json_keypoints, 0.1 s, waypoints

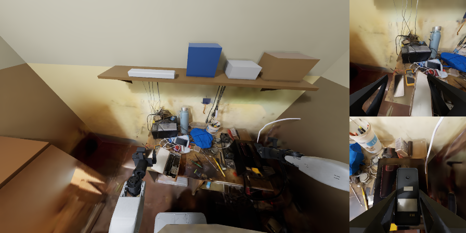R 491 -581 218, 61 -7 -79, -11 -99 1, 50. L 454 235 290, 94 -2 -34, -2 -100 0, 89. Base. Camera 156 58 895, 72 0 -70, 0 -100 0
{"right": {"points": [417.9, -572.0, 312.8, 494.4, -545.8, 217.5, 486.6, -615.4, 217.8]}, "left": {"points": [341.0, 237.2, 330.7, 452.9, 180.6, 289.9, 454.8, 289.9, 290.0]}, "base": [0.0, 0.0, 0.000]}

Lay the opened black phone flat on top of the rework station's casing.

{"right": {"points": [419.4, -618.7, 296.3, 493.7, -611.3, 201.2, 490.7, -640.2, 201.0]}, "left": {"points": [341.0, 237.2, 330.6, 452.9, 180.6, 289.8, 454.8, 289.8, 289.9]}, "base": [0.0, -0.1, 0.000]}
